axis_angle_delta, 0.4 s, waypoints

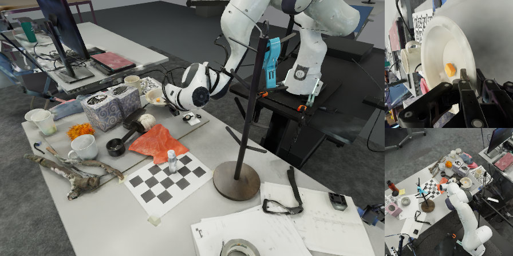R 546 -412 78, -18 -82 -54, 11 52 -84, 14. Camera 1091 308 657, -55 -54 -64, -71 71 0

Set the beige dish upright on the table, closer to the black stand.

position: -7.4 12.9 1.5; rotation: -0.01 -0.07 1.00 3.9; gripper: 1.4
